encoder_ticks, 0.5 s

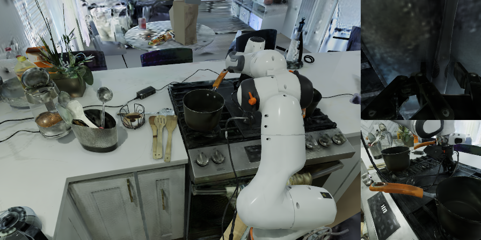R joints -51 40 -9 -74 9 126 -7, 431 -664 43, 11 -16 -98, 82 57 0, 42. Camera 8 440 758, 49 -61 -63, -78 -62 0
1470,2507,1945,1207,2145,3476,1966,42

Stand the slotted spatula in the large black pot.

1473,2421,1940,1201,2135,3402,1967,42
